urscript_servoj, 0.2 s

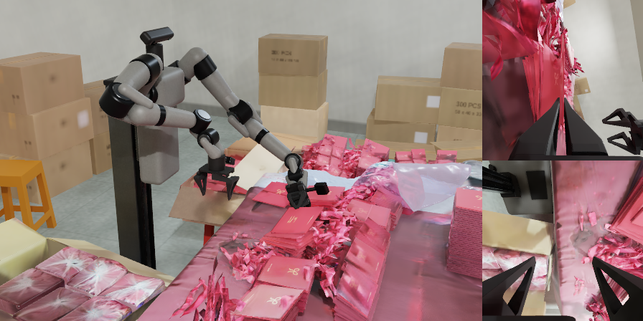R joints -53 74 -75 -141 -7 59 -56, 300 -187 160, -1 -2 -100, 100 -2 -1, 89. L joints -34 5 -32 -38 61 35 -58, 536 -41 85, 24 -97 -11, -33 -18 93, 7. Camera 945 -1637 856, -34 88 -34, 93 36 0
servoj([-0.9253, 1.2935, -1.3117, -2.4650, -0.1184, 1.0295, -0.9857]) # right
rq_move(2) # right
servoj([-0.5863, 0.0923, -0.5640, -0.6685, 1.0587, 0.6140, -1.0080]) # left
rq_move(236) # left

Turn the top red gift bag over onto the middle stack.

servoj([-0.5841, 0.0964, -0.5671, -0.6706, 1.0590, 0.6135, -1.0107]) # left
rq_move(255) # left
